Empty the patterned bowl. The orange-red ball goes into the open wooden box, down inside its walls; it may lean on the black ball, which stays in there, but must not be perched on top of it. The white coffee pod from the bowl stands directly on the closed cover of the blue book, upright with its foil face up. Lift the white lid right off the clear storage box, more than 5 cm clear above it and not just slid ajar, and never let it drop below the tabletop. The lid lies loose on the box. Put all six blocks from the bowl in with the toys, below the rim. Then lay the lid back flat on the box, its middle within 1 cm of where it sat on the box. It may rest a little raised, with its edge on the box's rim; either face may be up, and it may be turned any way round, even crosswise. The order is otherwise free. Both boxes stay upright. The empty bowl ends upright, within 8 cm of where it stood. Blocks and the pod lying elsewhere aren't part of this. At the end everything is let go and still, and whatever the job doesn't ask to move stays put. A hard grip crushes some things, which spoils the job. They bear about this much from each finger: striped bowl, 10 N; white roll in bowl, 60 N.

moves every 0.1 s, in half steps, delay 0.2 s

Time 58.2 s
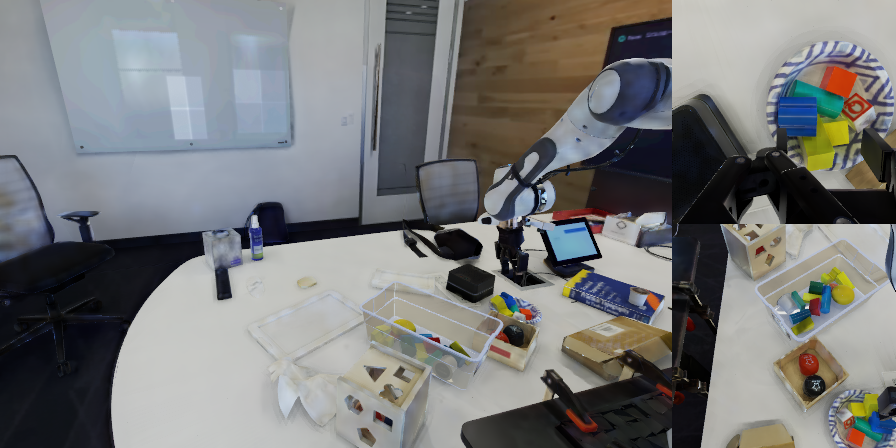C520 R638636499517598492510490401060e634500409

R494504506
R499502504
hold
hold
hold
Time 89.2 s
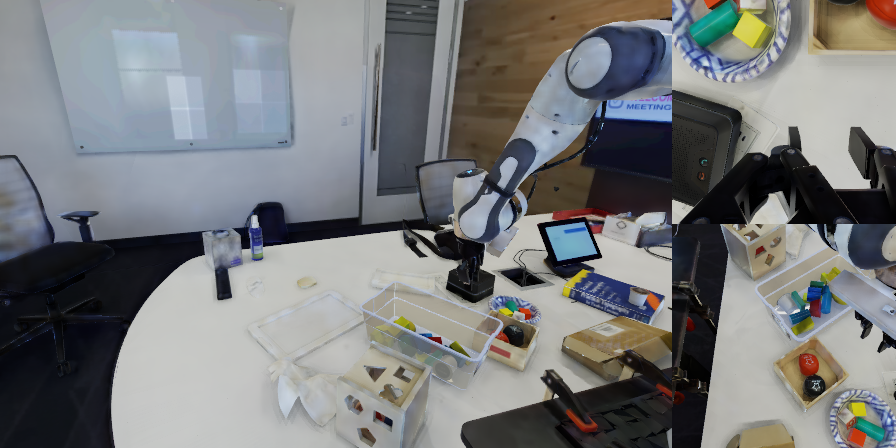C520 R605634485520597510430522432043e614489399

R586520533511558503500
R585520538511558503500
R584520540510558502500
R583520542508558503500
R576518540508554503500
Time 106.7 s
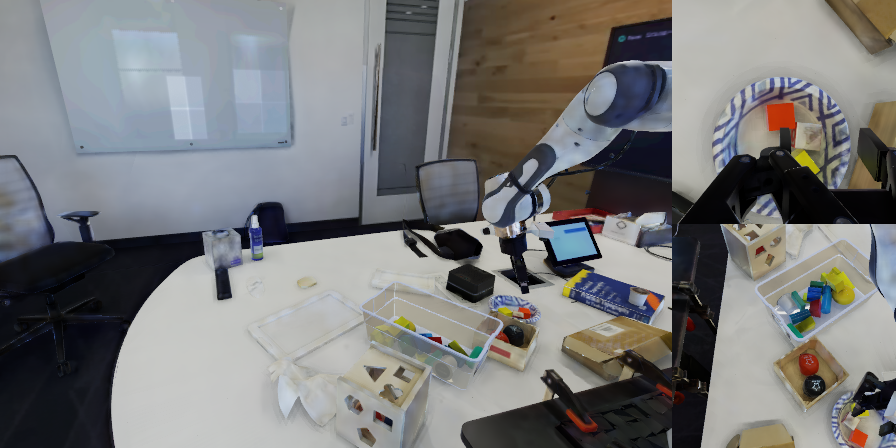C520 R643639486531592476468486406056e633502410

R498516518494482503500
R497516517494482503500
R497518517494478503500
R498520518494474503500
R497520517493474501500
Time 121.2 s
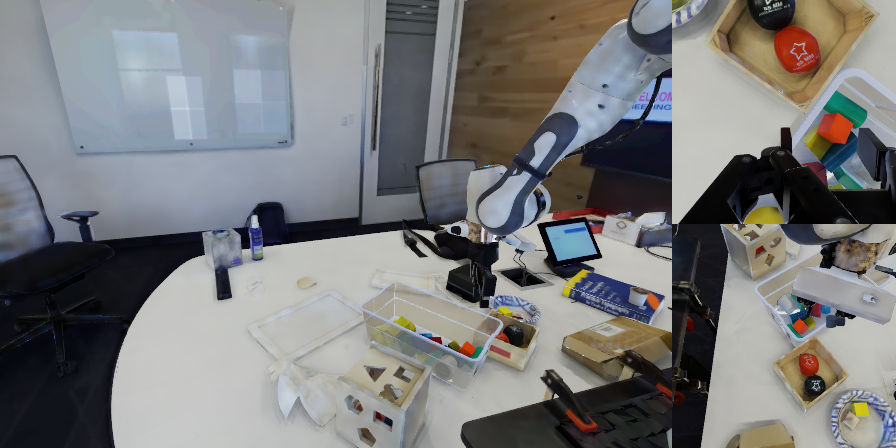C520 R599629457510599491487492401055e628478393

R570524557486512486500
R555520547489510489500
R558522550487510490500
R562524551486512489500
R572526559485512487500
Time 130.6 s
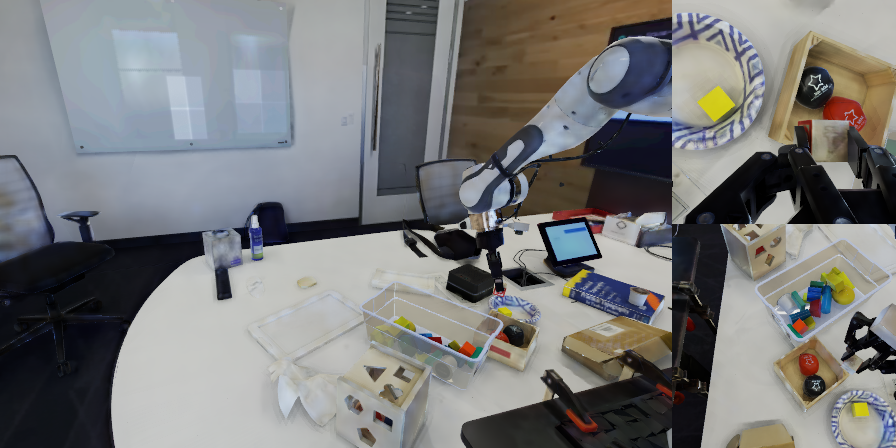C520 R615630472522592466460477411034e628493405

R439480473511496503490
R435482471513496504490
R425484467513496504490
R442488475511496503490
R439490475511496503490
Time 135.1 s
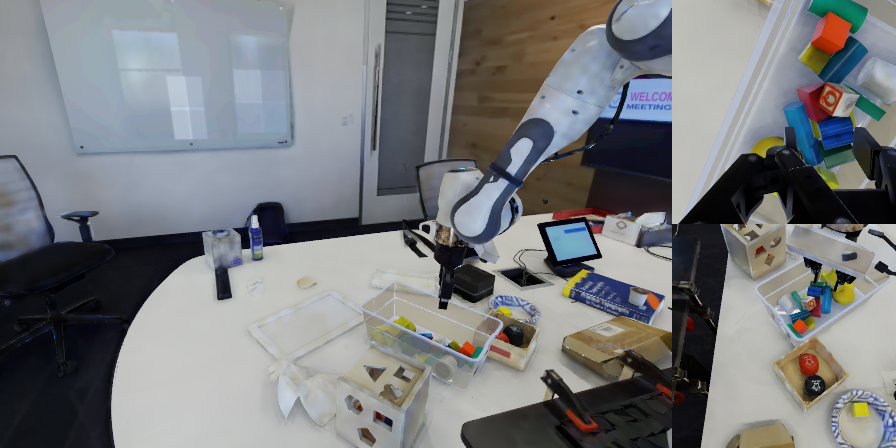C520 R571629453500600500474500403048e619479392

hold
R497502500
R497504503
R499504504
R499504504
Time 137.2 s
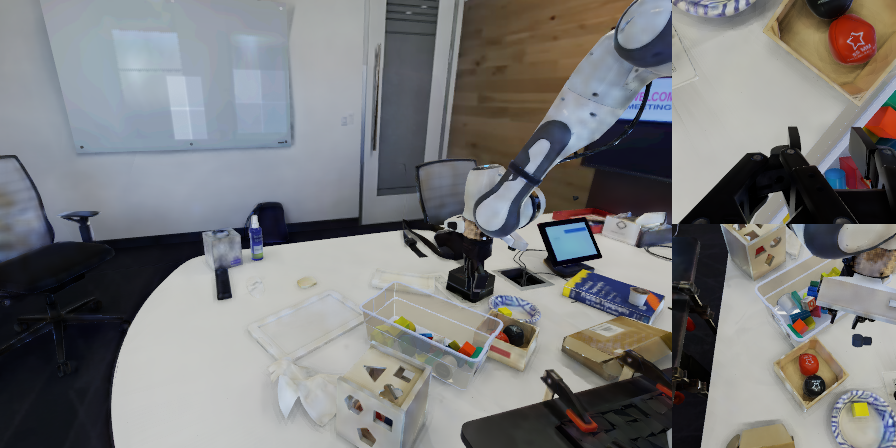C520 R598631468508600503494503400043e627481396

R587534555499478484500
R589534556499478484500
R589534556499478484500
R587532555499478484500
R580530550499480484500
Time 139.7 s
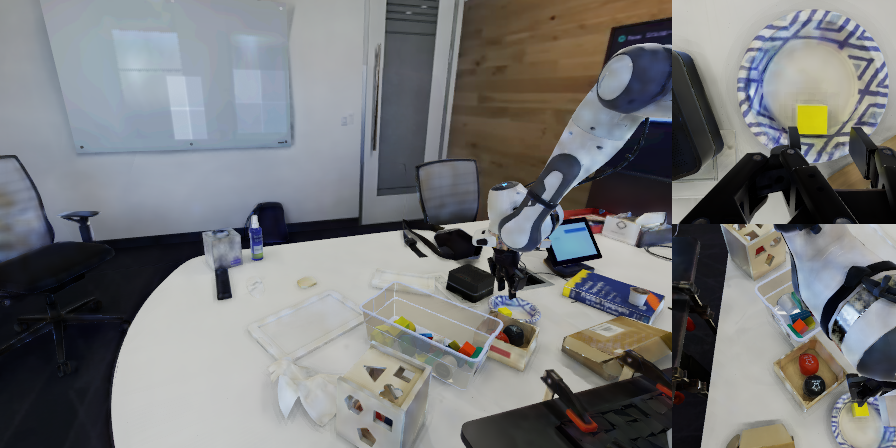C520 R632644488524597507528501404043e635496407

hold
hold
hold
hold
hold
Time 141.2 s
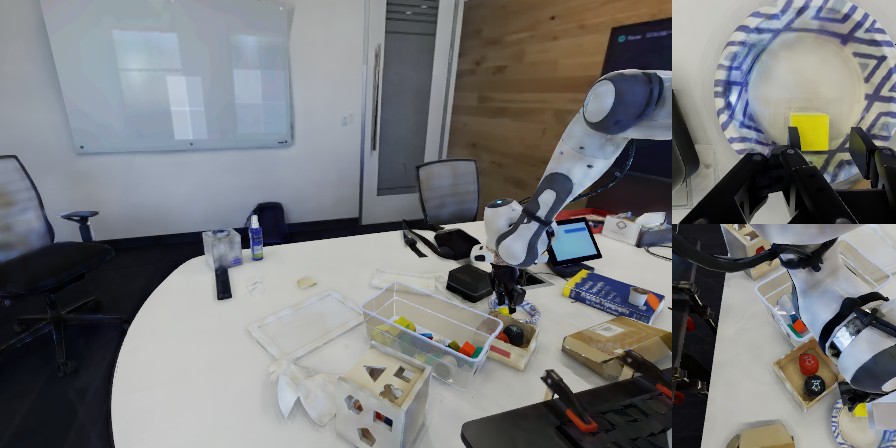C520 R633655487526597504527497404043e634504411

R494504508
R499520507
R506538506
R510546504
R508548506
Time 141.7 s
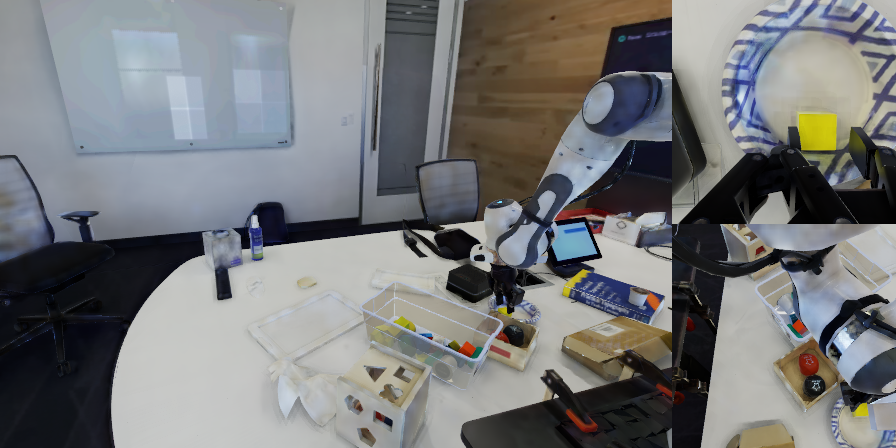C520 R633658488524597505527499404043e634507412

R504534507
R501520507
R499508507501500501460
R499500504501500501460
R499498504501500501460
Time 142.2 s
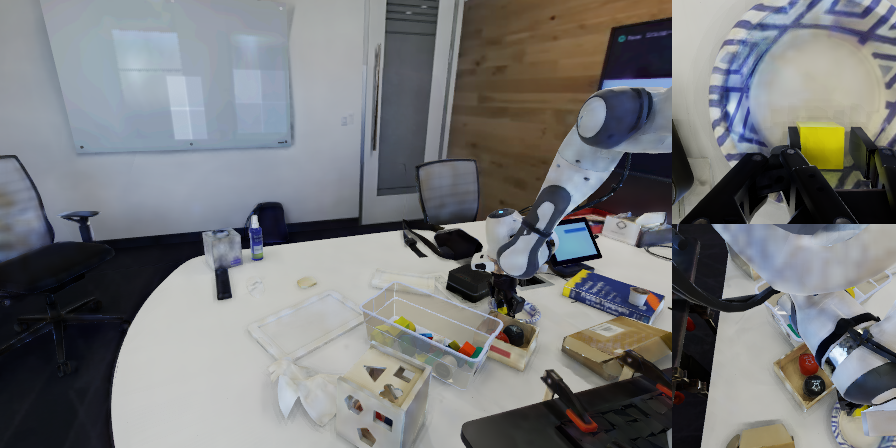C520 R634663488524597505527499404036e634511413

R499498501501500501469
R500500500500500500470
R500500500500500500470
R500476497
R499452499
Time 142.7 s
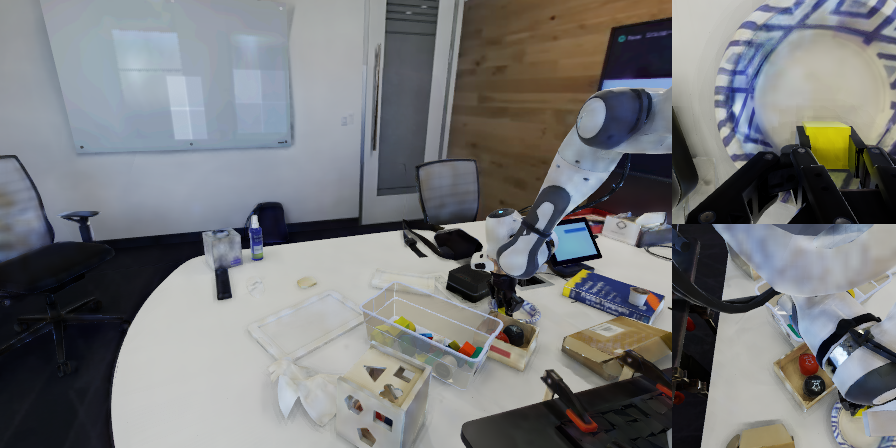C520 R634663489524597506527499404031e634509413

R494416494
R487384487
R482358473
R476344459493500501490
R483380452492502500490
R493420450490500501490
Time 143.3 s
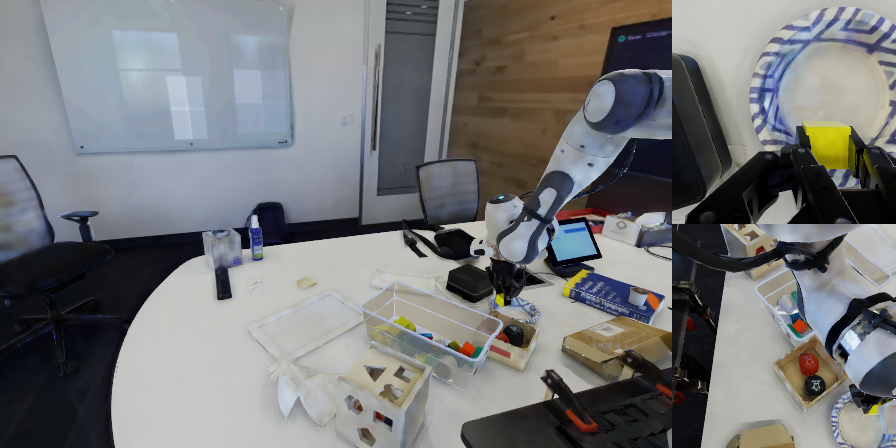C520 R631647493524597510528503404031e634502410

R500460452489500500490
R502484456489500503490
R500492463489500503490
R499490467490500501490
R499486476493500501490
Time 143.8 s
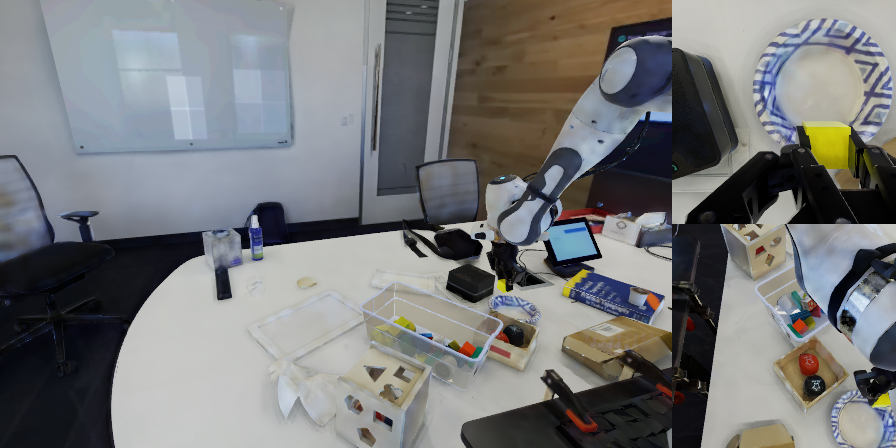C520 R630639490524597509527502404031e634493405

R497484486
R499488493
R500494497
hold
R501504501
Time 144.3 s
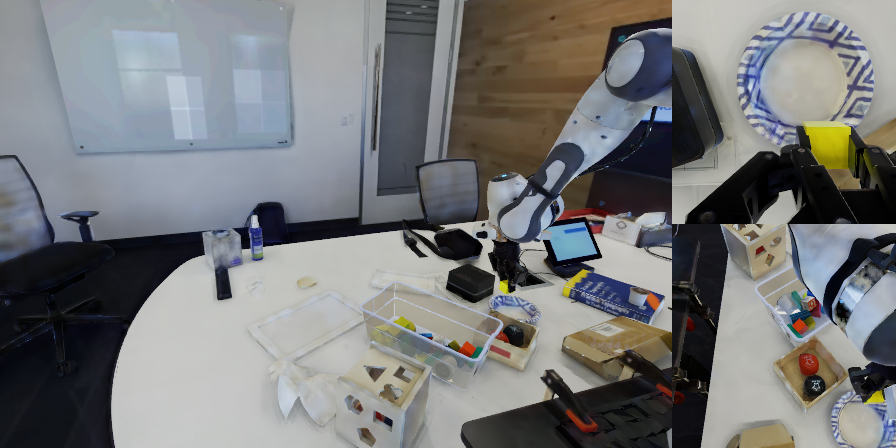C520 R630637487524597506527499404031e635491404

R500506503
R500504503
R499504504
R499504504
R499504504
R499504504
R499504504
R473496493499496499490
R448490478499492499490
R425482467497488497490
R439480467499490496490
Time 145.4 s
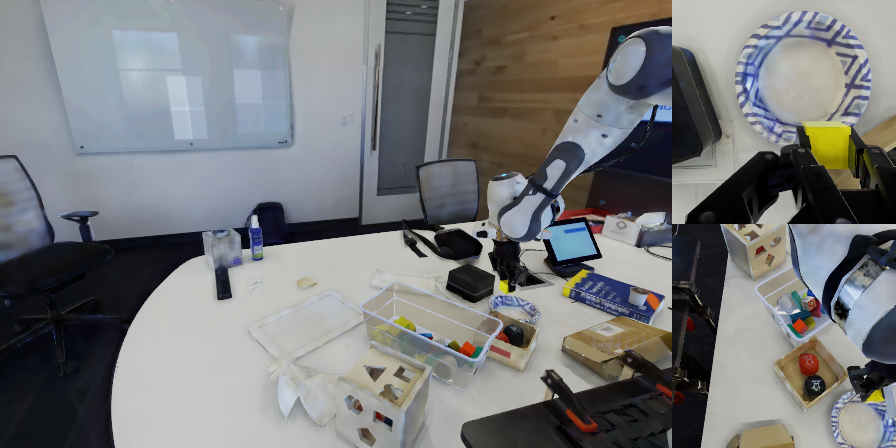C520 R626637486523597506529499404031e634490403

R440472461497490494490
R440464458499490493490
R433460454499490493490
R451466461499492493490
R448466461500492492490
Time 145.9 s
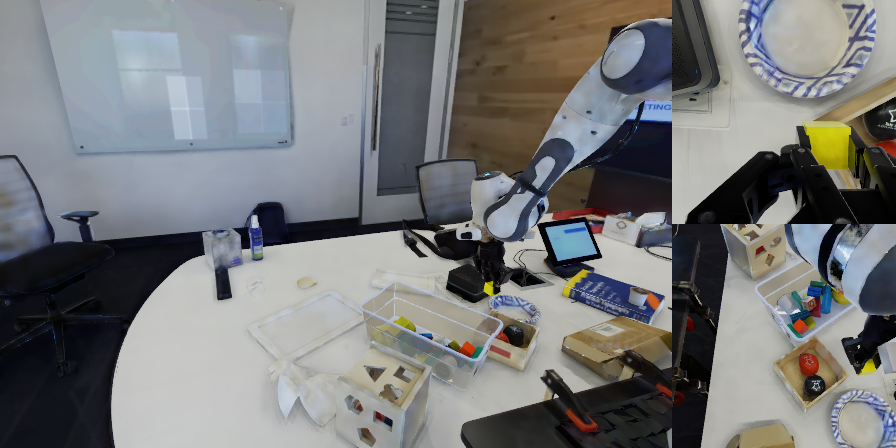C520 R613635480523597505537496407031e629488402

R447466460500492492490
R437464456501492493490
R451468464501494493490
R449468463501494493490
R445470461501492493490
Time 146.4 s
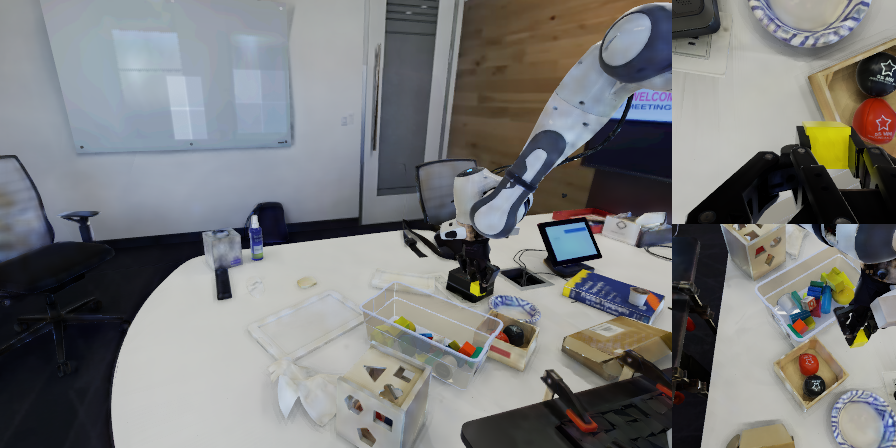C520 R599631473524597505544493411031e624484399

R435470457501490493490
R451474467503494492490
R448478467503494492490
R444482466503492492490
R434486461503490492490
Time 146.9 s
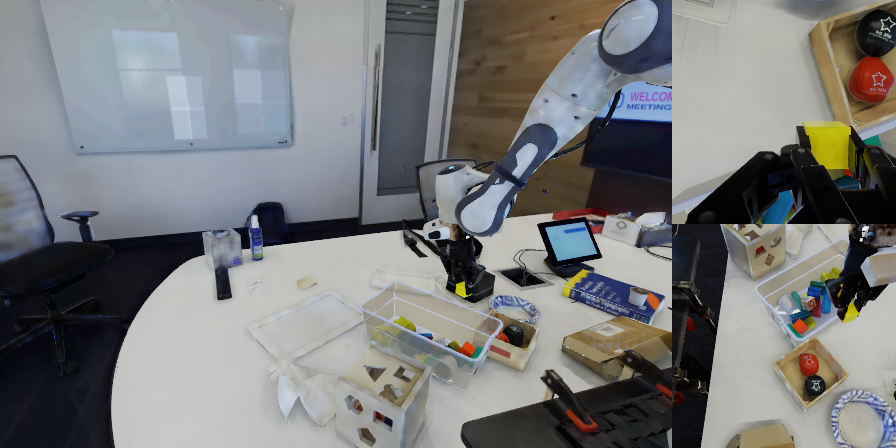C520 R588629467525597505550491414031e619482396

R451486470504492493490
R449496471504492493490
R448506473503490492490
R451512475503490492490
R462542484501490493490
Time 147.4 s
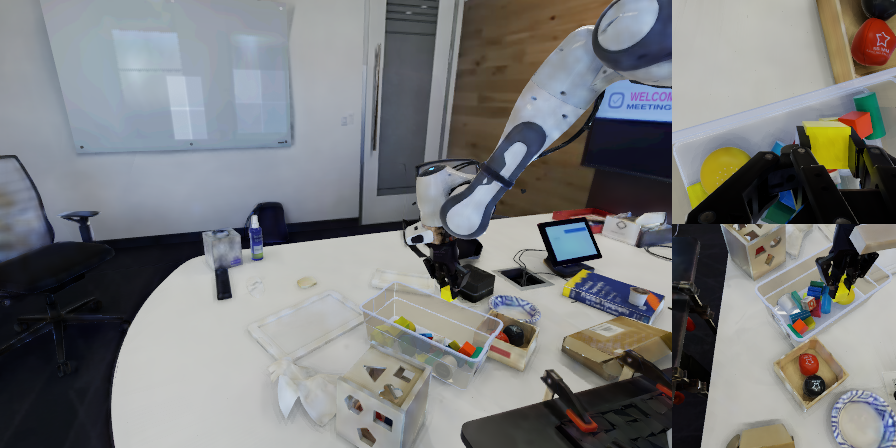C520 R576628460526596505556489418031e614483395

R477570497503490494490
R491588508503492494490
R497604520504496496490
R494610525507498499490
R491594528508500500490
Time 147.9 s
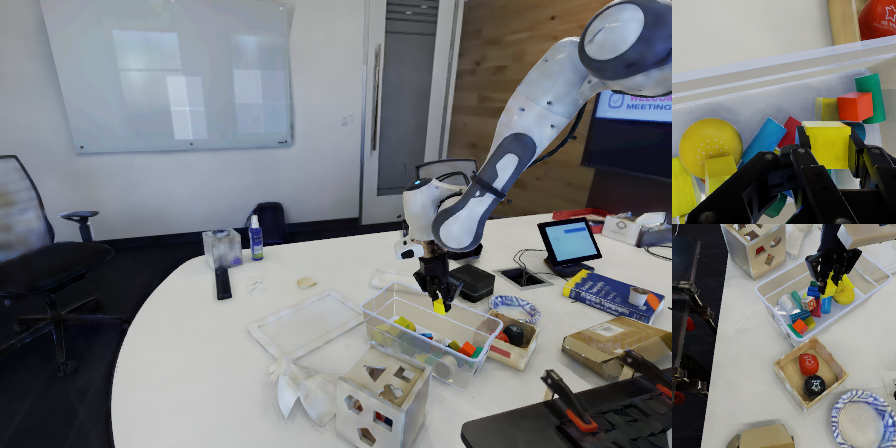C520 R572637455530595504562484423031e610488397

R490580527508500500490
R487566527508500500490
R487542527510500502490
R488526525510500502490
R491514525510502502515
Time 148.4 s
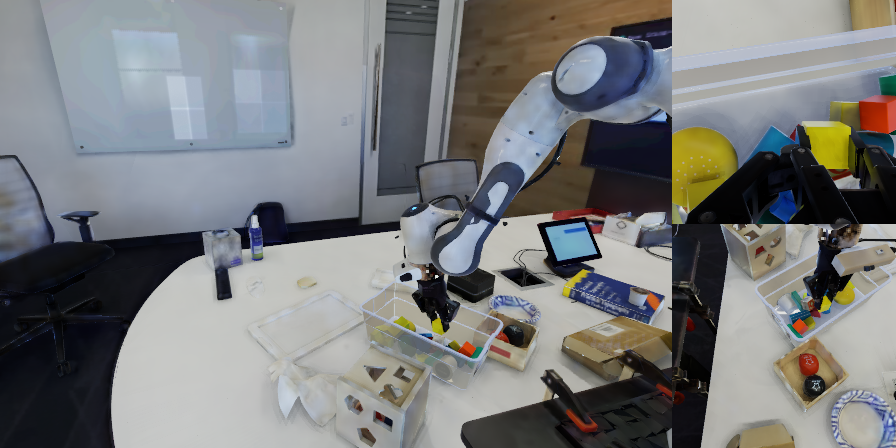C520 R572651455530595503562483424031e607497402

R493508524510502502515
R494508523510502502515
R494508520508500500509
R497478514507500501500
R497448508
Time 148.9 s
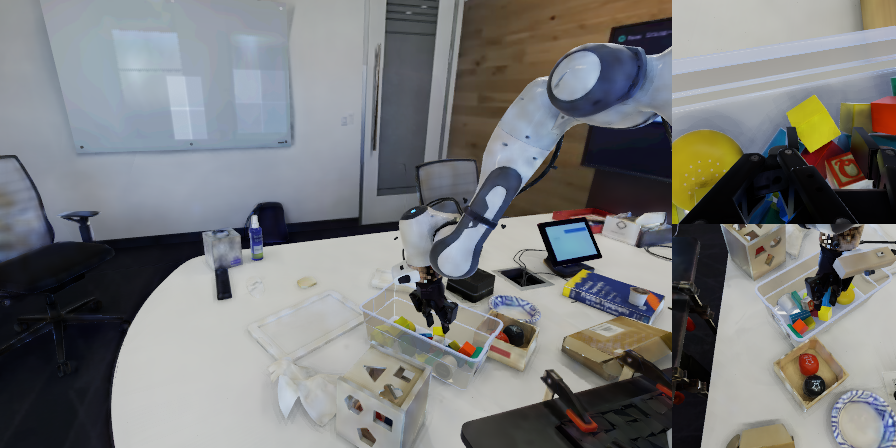C520 R571652457529595506562486423046e607498403

R500424506501500510500
R504404501497500517500
R511398492491500528500
R520400483486498537500
R526404480484498541500
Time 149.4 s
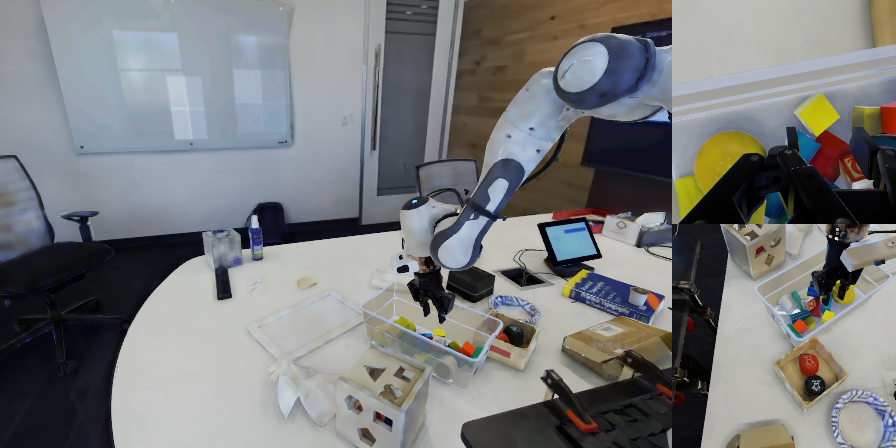C520 R569642462521598507562492422046e613493401

R527408476484496544500
R520432475488496531500
R513454470493494518500
R503472469496494507500
R495482469496494504500
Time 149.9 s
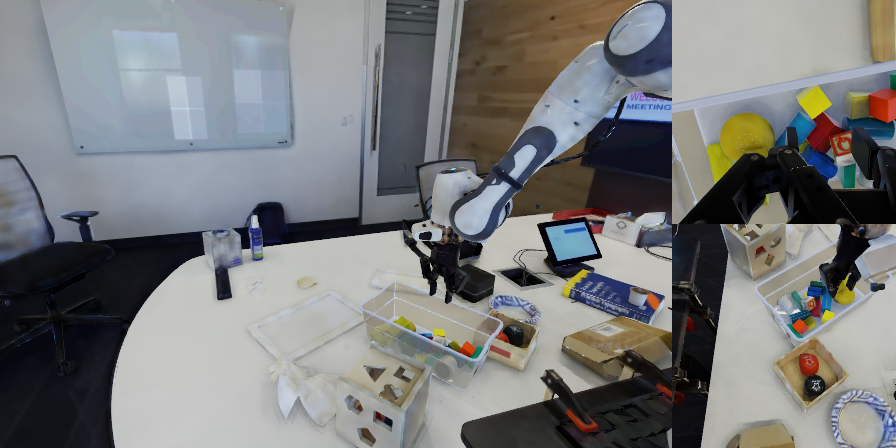C520 R573631463502600501562500422046e625485399

R493482473496496504500
R499482479
R503482486
R509486492
R507490496
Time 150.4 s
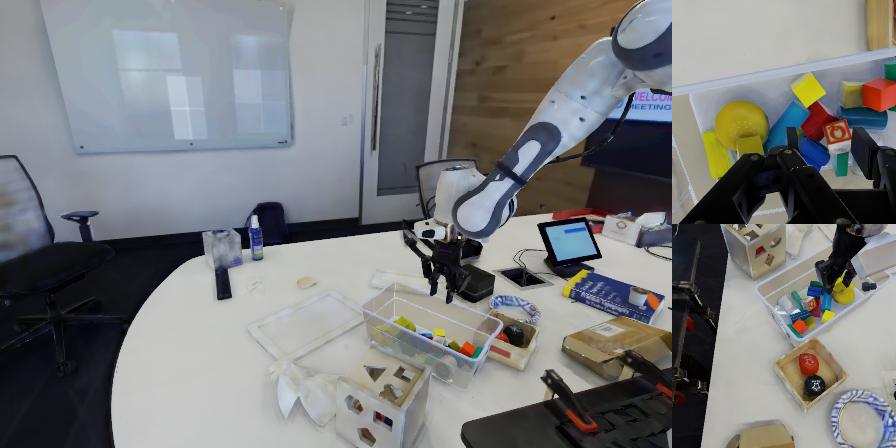C520 R571630459500600500563500423046e627483398

R504496499
hold
R496504501
R496504501
R496504501
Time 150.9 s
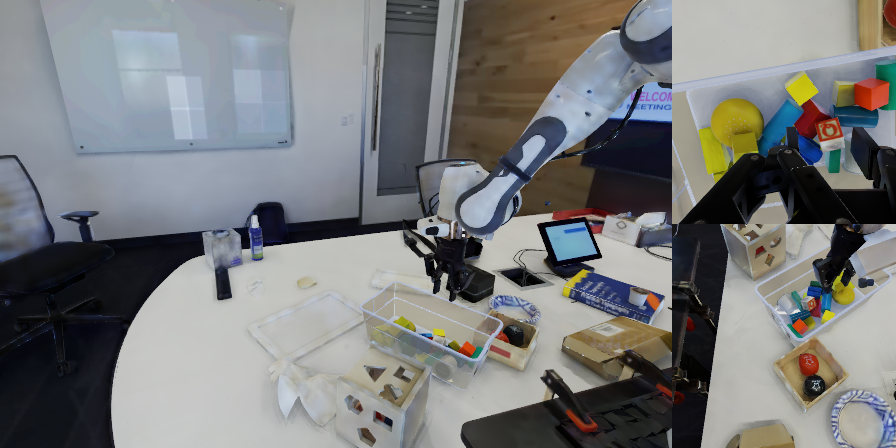C520 R572628459500600500564500423046e627482397

R497504503
R497504503
R497504503
R497504503
R497504503
R467504504
R438502508
R411502509
R421502511
R421504511
R421504513497504494500
R415504516497504494500
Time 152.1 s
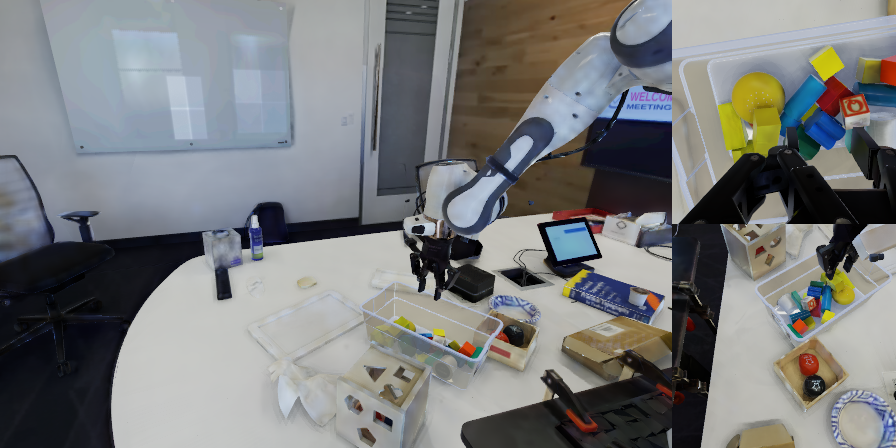C520 R558627459497600501566502425046e622484398

R432504514497504494500
R428504512497504494500
R424506513499504493500
R414504515499506493500
R431506512499506493500
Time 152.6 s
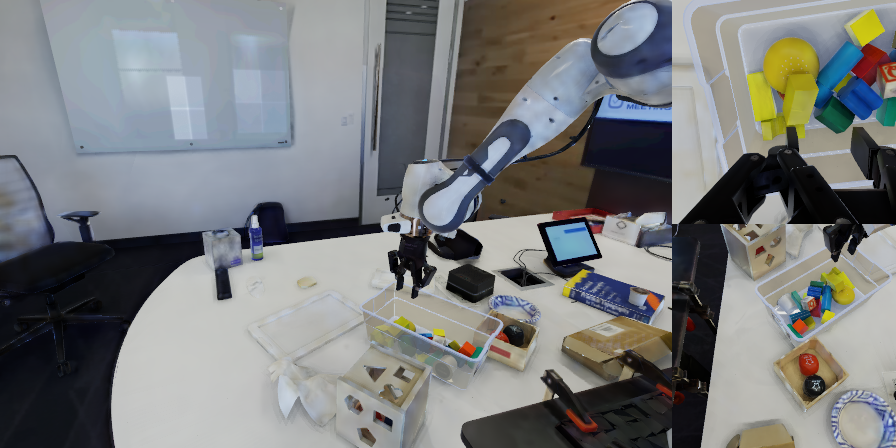C520 R545626460497600501566503425046e616488400

R428506512497506494500
R425506515497506494500
R416506518497506494500
R432506516499506493500
R428508515497506491500
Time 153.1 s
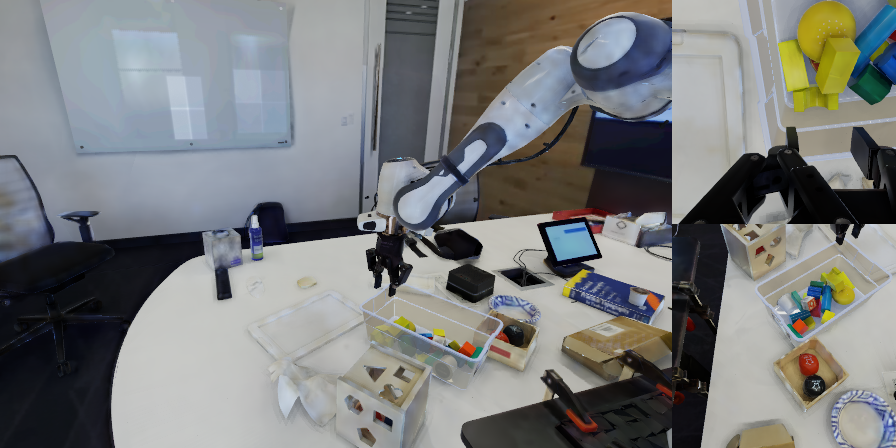C520 R530626461497600501567503425046e609494401

R424508513497506491500
R415508516497506494500
R431508515497506494500
R428512515499506493500
R425516518499506493500
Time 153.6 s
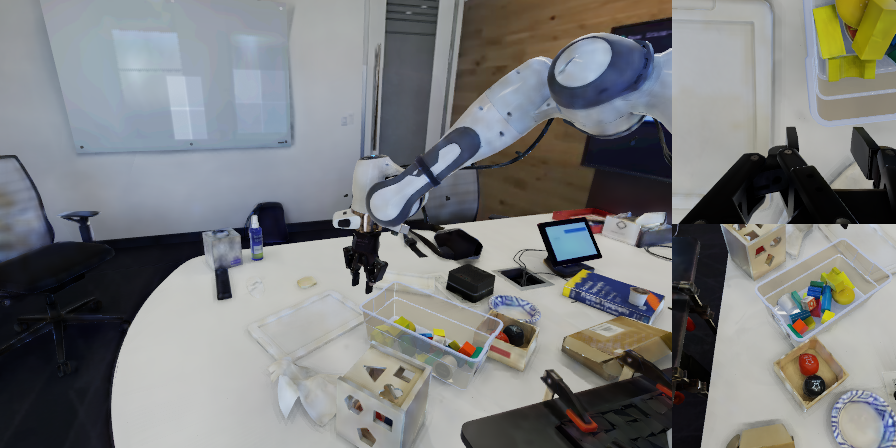C520 R514625462497600501567502426046e600501401

R419516518499506493500
R426544516499506493500
R439570515499506493500
R465568515499508493500
R487582518499508493500
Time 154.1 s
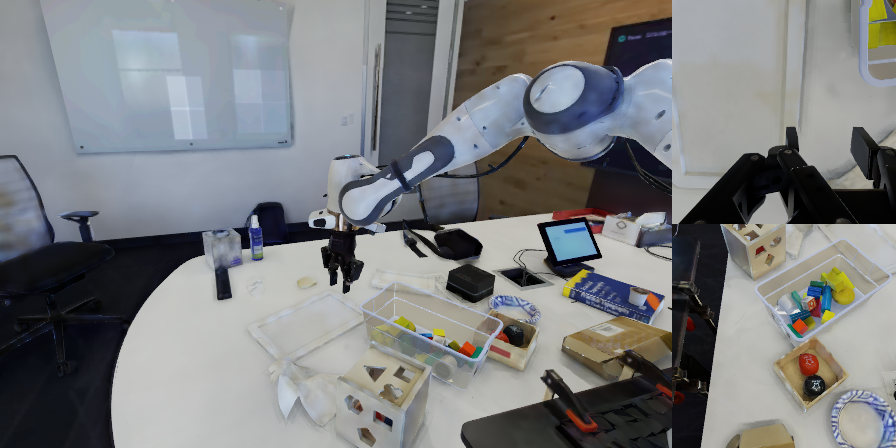C520 R500627462497600500568502426046e592512401

R503582520501506493500
R508578520503506492500
R507562518503504492500
R504554518504502493500
R503546517506502494500
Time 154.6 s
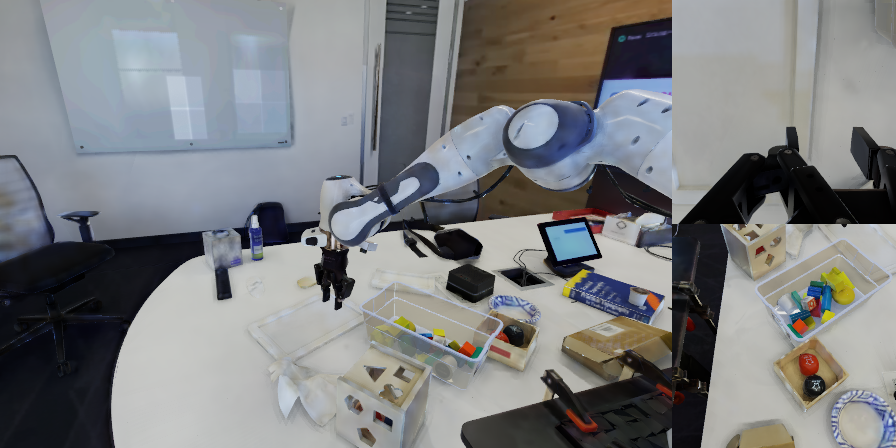C520 R498640463497600497566500425046e588524401

R505542517507500493500
R507538516507500493500
R505534517507500493500
R507532518506500494500
R507532518506500494500
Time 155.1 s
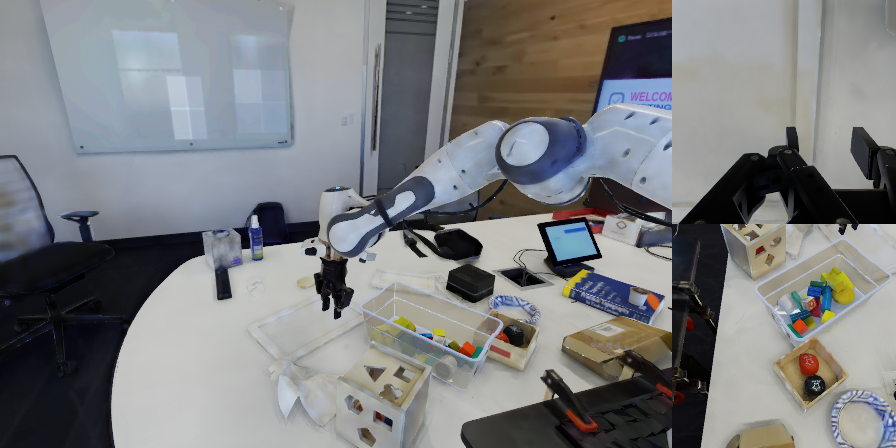C520 R497647462497600497565499424046e586530401

R508532517506498494500
R508528517507498493500
R507524516507498493500
R507518516507498493500
R508514514507498493500
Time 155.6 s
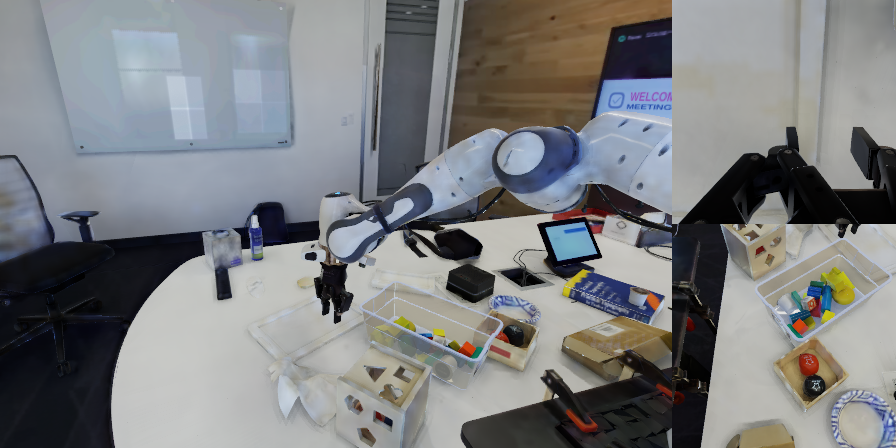C520 R497650463497600497565499424046e586532401

R510512516507498493500
R511512514507498493500
R511512514506498494500
R508510511506498494500
R507508507
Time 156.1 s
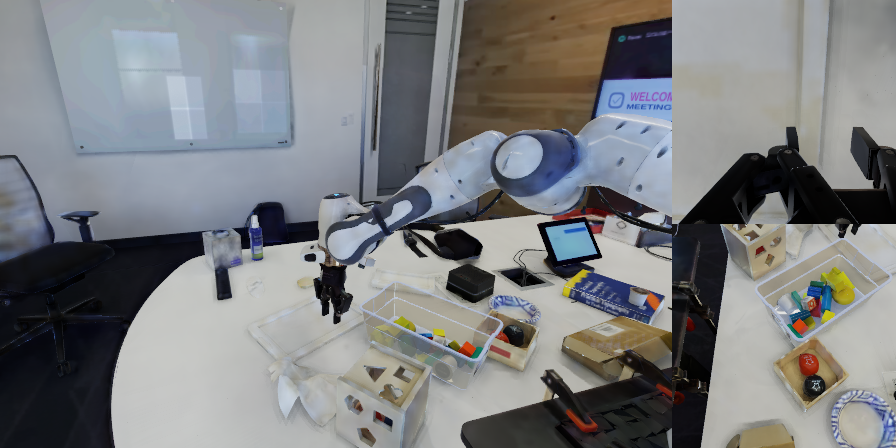C520 R498650464498600498565500424046e585534400

R504504504
hold
hold
hold
R503498497
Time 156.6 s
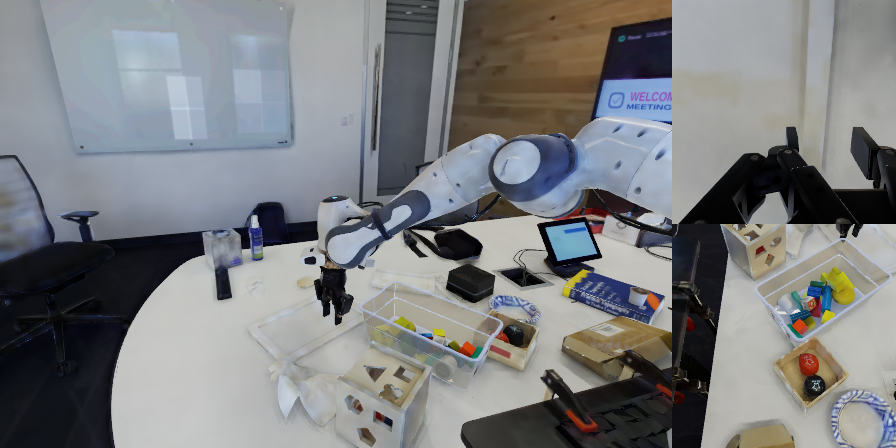C520 R498652465500600500566500425046e584535400

R503498497
R503498497
R503498497
R503498497
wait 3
R500522497
R500548497
R500560497
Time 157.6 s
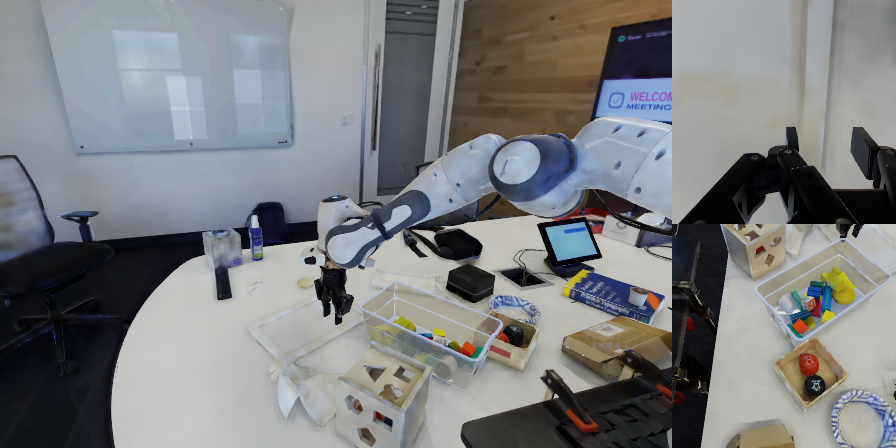C520 R498652465500600500566500425046e584536399

R497566500
R494548506
R491530508
R489514511
R490504510
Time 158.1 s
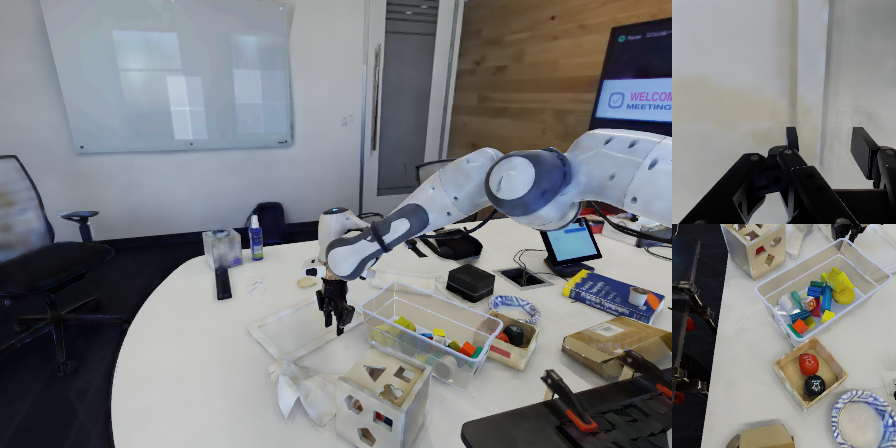C520 R500660463501600499565498424046e584541399

R491502508
R496504507
R497516506
R497526503
R499530501
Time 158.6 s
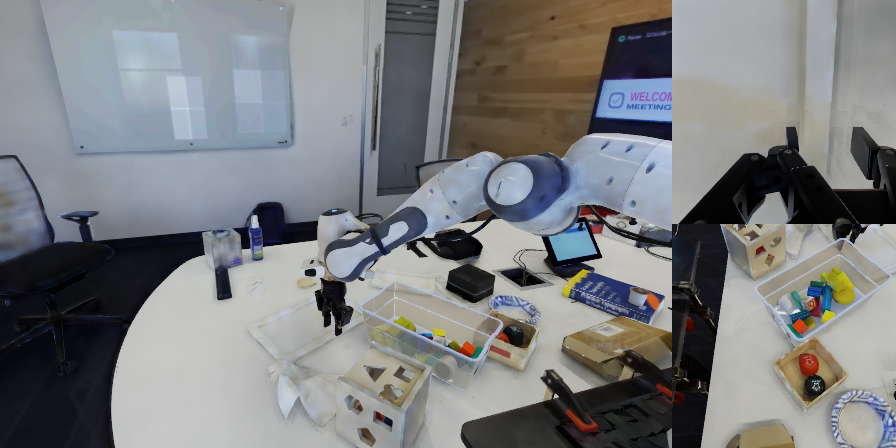C520 R498660464501600500565500424046e583544398

R497530500
R499520501
R497510503
R497502503
hold
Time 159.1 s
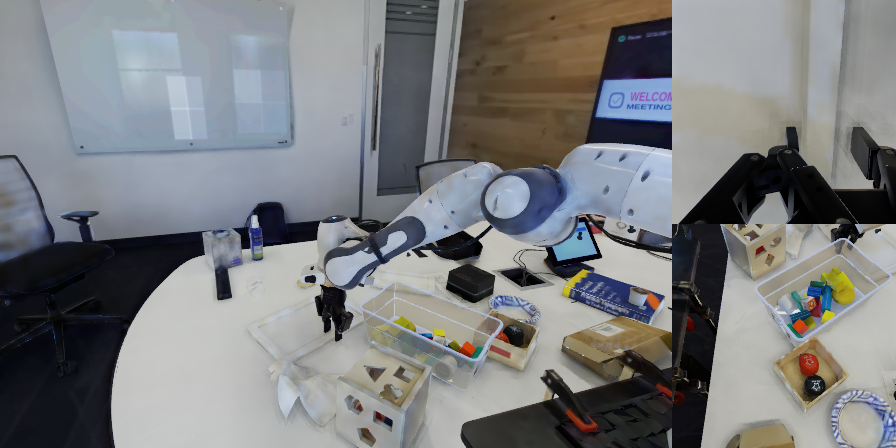C520 R499665464501600500565500424046e582548397

R500498500499498501460
R501500499497498500460
R501500499497498500460
R501500499497500500467
R499500496499500501477
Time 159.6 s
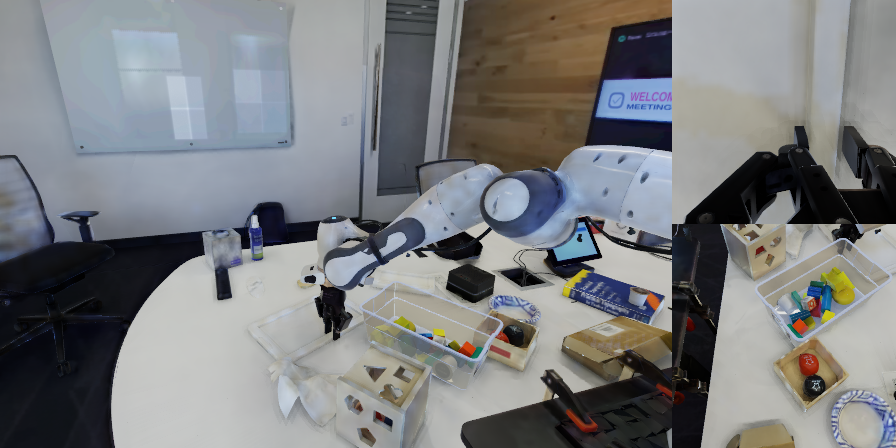C520 R498665465501600501566500424024e582548396

R499500496499502501477
R497488494499502501477
R497474494
R496448499
R494424500
R494398500
R497384497
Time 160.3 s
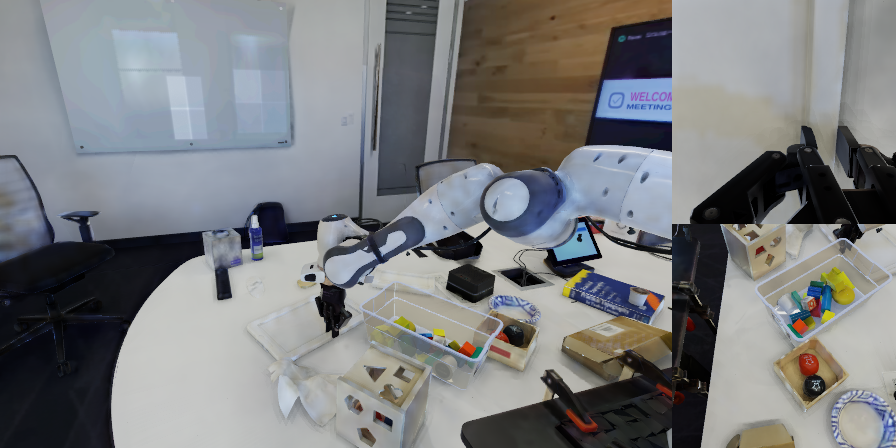C520 R497661466500600502566501425023e582545397

R506408492
R511438486494502497490
R516468482494502497490
R514486480
R513490482
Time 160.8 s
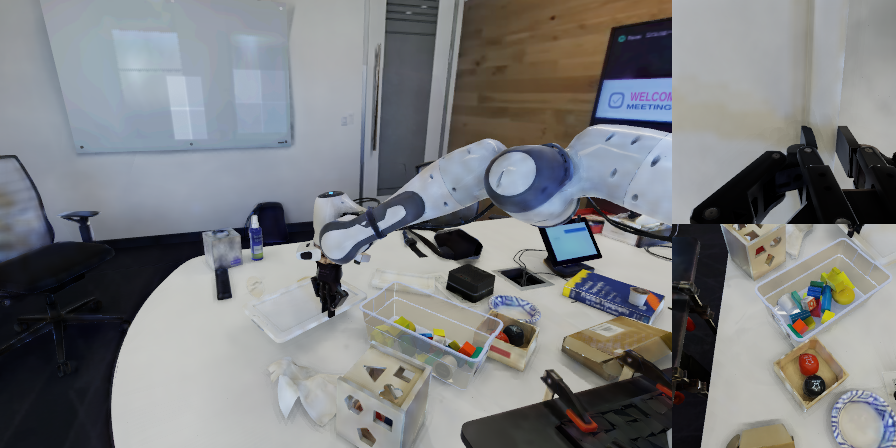C520 R495649468500600502566501425023e582538398

R510488485
R509488486
R509494483
R507504479
R506514480
